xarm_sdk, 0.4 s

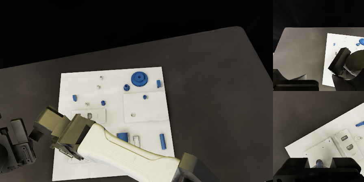R 338 118 51, 25 27 -93, 77 -64 2, 13. L 336 251 209, 71 0 -70, -1 -100 -1, 74. Camera 146 -1 754, 44 -11 -89, -25 -97 -1
right.set_servo_cartesian([337.9, 117.8, 50.8, 178.6, -21.3, 50.8])
right.set_gripper_position(153)
left.set_servo_cartesian([336.4, 250.7, 209.4, -178.9, -45.3, -1.5])
left.set_gripper_position(847)

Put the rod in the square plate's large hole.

right.set_servo_cartesian([341.9, 122.6, 48.6, 178.5, -21.8, 50.9])
right.set_gripper_position(0)
left.set_servo_cartesian([336.3, 250.7, 209.2, -178.9, -45.2, -1.5])
